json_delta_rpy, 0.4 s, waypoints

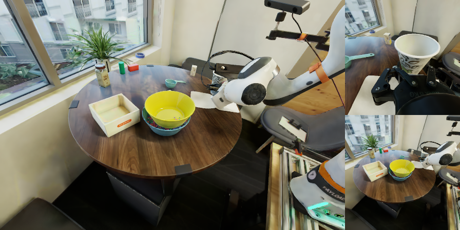R 525 -206 36, 44 -77 -46, -87 -50 0, 73. Camera 416 512 413, 33 -67 -66, -85 -51 10

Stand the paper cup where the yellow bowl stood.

{"arm": {"position": {"x": 3.7, "y": -10.7, "z": 54.4}, "rotation": {"roll": -0.1, "pitch": 0.4, "yaw": 0.1}, "grip": 0.84}}
